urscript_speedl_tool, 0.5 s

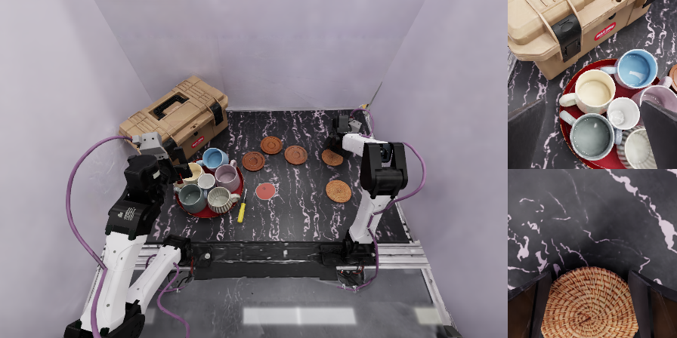R 379 834 597, 41 76 51, 78 0 -62, 75. L -282 565 360, -15 36 92, 98 -5 18, 92. Camera 852, -2 86 51, 100 3 0

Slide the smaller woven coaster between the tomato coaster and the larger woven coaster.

speedl(in_tool([-0.060, -0.024, -0.048, 0.00, 0.01, 0.00]), a=5) # right
rq_move(46) # right
speedl(in_tool([0.000, 0.000, 0.000, 0.00, 0.00, 0.00]), a=5) # left
rq_move(0) # left
